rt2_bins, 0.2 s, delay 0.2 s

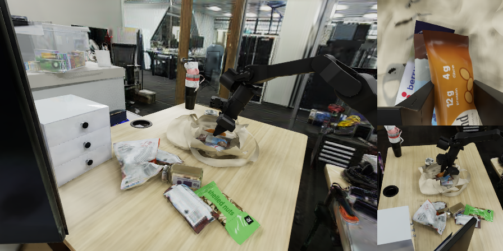R 518 -202 50, 40 12 -91, 22 -98 -3, 30. Camera 348 433 343, 38 -84 -39, -89 -45 10

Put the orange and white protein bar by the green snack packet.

0 123 131 152 127 126 128 182
